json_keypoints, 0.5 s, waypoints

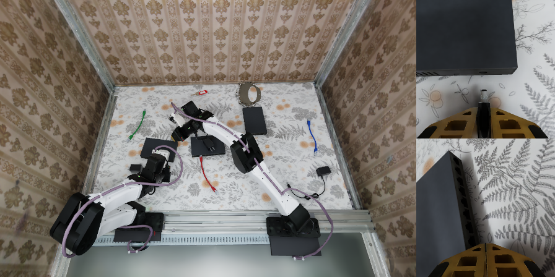R 391 208 23, -12 76 -64, 78 -33 -54, 0. L 233 230 23, 62 -7 -78, -12 -99 0, 8. Camera -161 -9 975, 50 5 -86, 4 -100 -3
{"right": {"points": [405.1, 116.6, 99.5, 383.3, 211.1, 28.1, 398.8, 204.4, 17.4]}, "left": {"points": [157.7, 239.0, 116.2, 230.7, 215.9, 22.7, 234.3, 244.2, 22.8]}}

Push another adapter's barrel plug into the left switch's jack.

{"right": {"points": [405.1, 116.5, 99.1, 383.2, 211.0, 27.7, 398.7, 204.4, 17.0]}, "left": {"points": [169.9, 238.5, 117.0, 243.7, 219.6, 23.7, 246.1, 239.4, 23.7]}}
